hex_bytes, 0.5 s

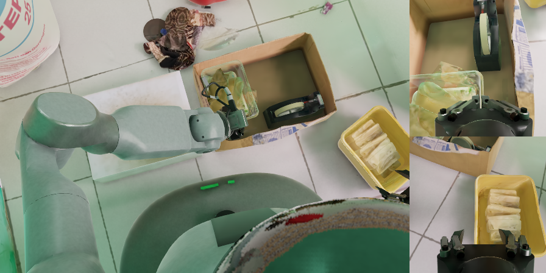R 471 1114 103, -26 87 42, 78 -7 62, 64. L 110 1200 286, 38 87 31, 30 20 -93, 2. Camera 1262, 0 98 19, 100 0 0

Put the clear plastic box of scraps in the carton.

80080080080080080053B76781A84A7FC7FA7FEFFF
